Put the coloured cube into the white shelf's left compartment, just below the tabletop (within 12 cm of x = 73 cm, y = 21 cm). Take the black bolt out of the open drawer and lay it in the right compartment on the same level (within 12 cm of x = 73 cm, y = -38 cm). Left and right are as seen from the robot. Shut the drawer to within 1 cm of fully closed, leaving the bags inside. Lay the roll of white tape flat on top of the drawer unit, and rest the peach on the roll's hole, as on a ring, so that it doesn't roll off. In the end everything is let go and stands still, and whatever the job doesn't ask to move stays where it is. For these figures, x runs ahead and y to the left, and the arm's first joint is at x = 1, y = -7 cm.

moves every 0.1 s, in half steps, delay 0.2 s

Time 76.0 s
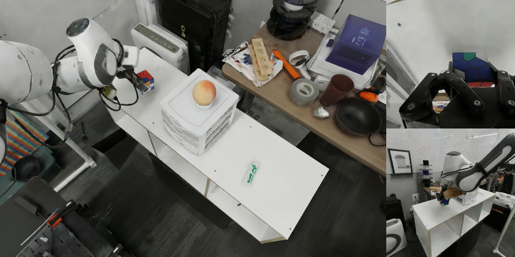C563 R445693391524595518430504571059e405572281

R365496322488418514490
R389538345501430507490
R412578369510442503490
R446624411523462496490
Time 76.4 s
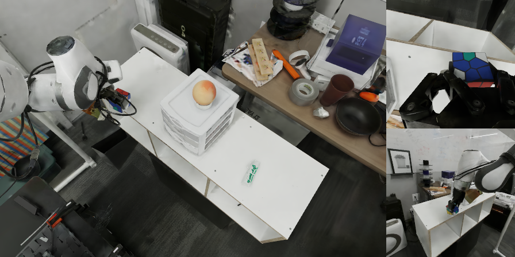C563 R425695369508599515408502539059e405562271

R469656444529478493490
R486674476529488493490
R484686496525494496490
R484690512520496497490
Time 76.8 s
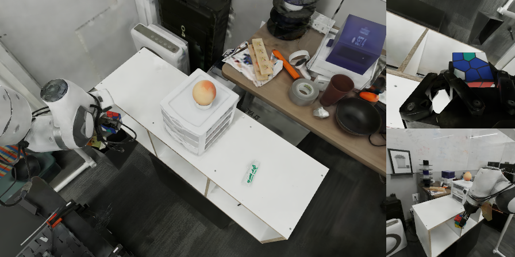C563 R420712358508597524404501527059e404564273

R488690521514498499490
R498686529510500499490
R500680532509500500490
R503656536509500500490
